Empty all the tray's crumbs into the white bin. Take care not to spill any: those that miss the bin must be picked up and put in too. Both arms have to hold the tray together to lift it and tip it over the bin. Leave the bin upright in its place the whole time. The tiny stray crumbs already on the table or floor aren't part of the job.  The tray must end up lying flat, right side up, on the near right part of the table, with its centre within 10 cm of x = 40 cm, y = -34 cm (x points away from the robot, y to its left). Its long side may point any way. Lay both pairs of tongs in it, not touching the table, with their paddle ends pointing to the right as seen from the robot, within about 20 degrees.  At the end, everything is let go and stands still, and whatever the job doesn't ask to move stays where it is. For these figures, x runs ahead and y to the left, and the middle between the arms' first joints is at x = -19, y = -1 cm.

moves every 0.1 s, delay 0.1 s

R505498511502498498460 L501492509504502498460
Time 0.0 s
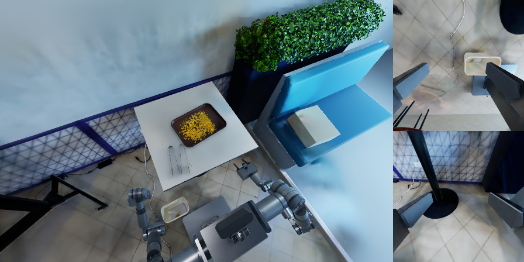C560 R590855378456539581588499548081e673828253 L396853297499600501590500545080e416829242

R510494524503496496460 L501486516507504496460
R517491536505494493467 L502473525511506494466
R521488544507492491483 L504464529513508492483
R524485551508491489492 L507455531514509491493
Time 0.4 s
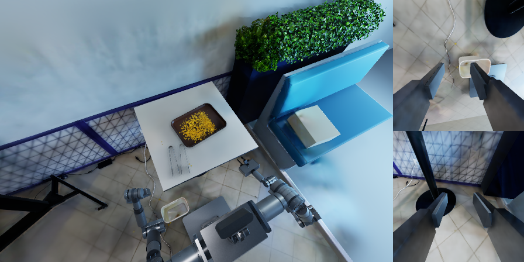C560 R595854387453539579584491554034e682826264 L398845305507599513592488537034e415826246

R526482556508492488500 L509449530513509490500e485474521
R528478557507492488500 L512445528512509490500e483471521
R528475556507493487500 L511445524511509491500
R529472555508494486500e530457558 L515445523510510491500
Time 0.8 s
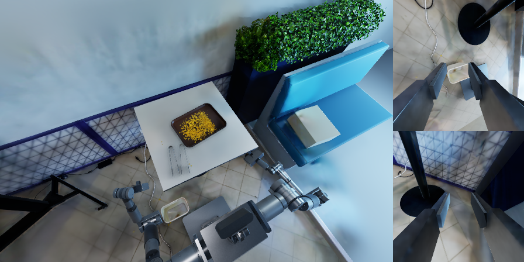C560 R606849408450540577574474562030e699815291 L403823317525592530593468520030e411815256

R528469553508494487500 L519445522510510491500
R526463550509495487500 L525446522509510491500e489469517
R525457548510495487500 L529448521507510491500e486470513
R519449542510495489500 L531455518505510492500
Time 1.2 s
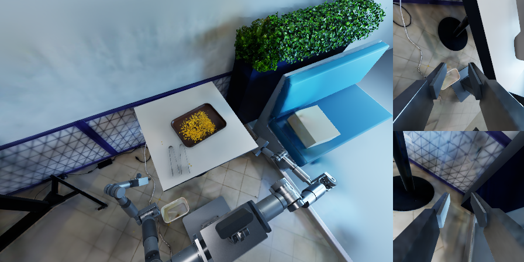C560 R616838428451541577562455564030e709797311 L413800326543582537588453500030e409803266

R516444539510495489500 L537458519504510491500
R506439531510494491500 L544462520503511491500e503475517
R500435525509494493500 L547464520502512492500e500476513
R490434516508492495500 L548470518500512493500
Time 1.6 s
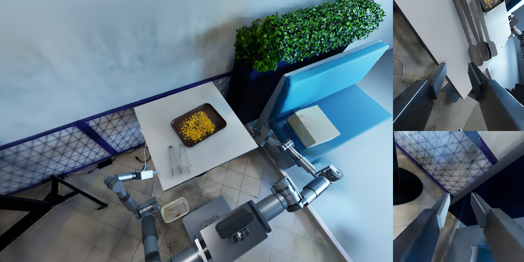C560 R621814442450539577546437562030e711785323 L432780335561572533579441482030e411790274

R483433509508490496500 L550472519499512493500
R473437500507487497500 L553481521495512495500e511472518
R466441494506485498500 L554489522493512497500e509470516
R456452487506484499500 L542507519490510500500
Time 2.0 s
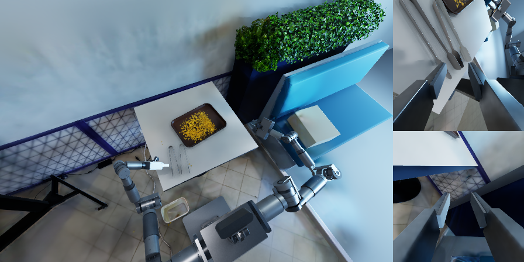C560 R612791442439538570529429564030e706787331 L454770344572567518569433472030e415780281

R449459482506483499500 L535519516489508502500
R444472477504482497500 L524521511491505502500
R441478475503481497500 L516520508493504502500e502490504
R440486475503481495500 L507513504496502502500e494493500
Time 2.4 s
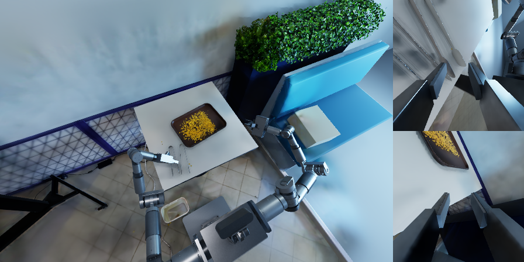C560 R594782434427538556511425565030e696794342 L465776349572569505568431474030e420773285

R440491475503482493500 L500507500
R440497477502482490500 L497505500
R441500480502482488500e437503544 L498505500
R450502487502486488500e439500538 L498504500
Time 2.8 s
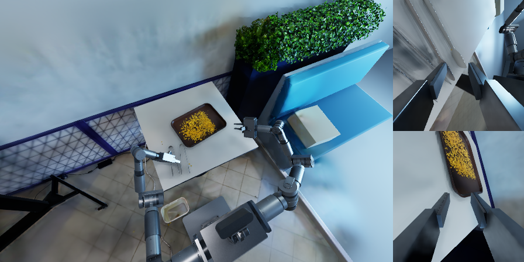C560 R571783425421549537483425564030e678798358 L466777349571570503568432474030e419772285

R456504491501489489500 L498504500e491498497
R469504495500493491500 L499503500e490498496
R478502498500495493500 L497503500
R488499499501497497500e476502507
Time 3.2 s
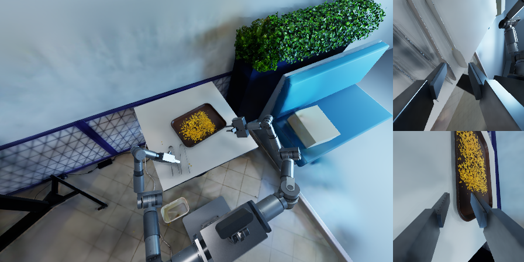C560 R557787422426562526463430561030e659797369 L466778349571571502569432474030e417771285

R494496499e484506502
R496498498
R498498499
R498498500
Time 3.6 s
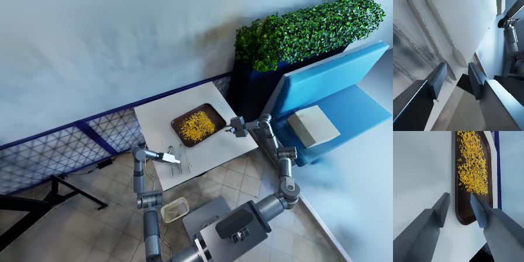C560 R555787422427563526461430559030e654797371 L466778349571571502569432474030e417771285

R498498500
hold
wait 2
R499503501
R498506502
